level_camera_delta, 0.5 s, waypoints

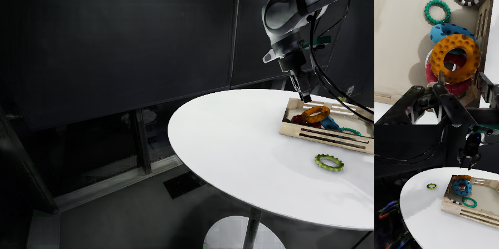R 411 235 605, 38 86 -33, -35 -20 -92, 47. Camera 360, -2 47 88, 100 4 0

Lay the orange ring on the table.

R520509520505508487499
